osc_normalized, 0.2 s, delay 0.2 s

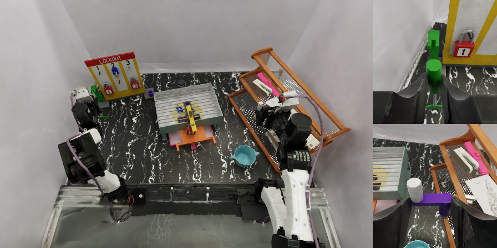R 269 -286 303, 97 18 -16, 18 -98 -1, 57. L 415 481 169, 95 30 -12, 31 -95 1, 18. Camera -192 2 962, 51 2 -86, 1 -100 -2

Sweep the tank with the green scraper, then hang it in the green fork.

[0.000, 0.000, 0.000, 0.000, 0.000, 0.000, 0.65, 0.038, 0.008, 0.002, -0.001, -0.002, -0.004, 1.00]
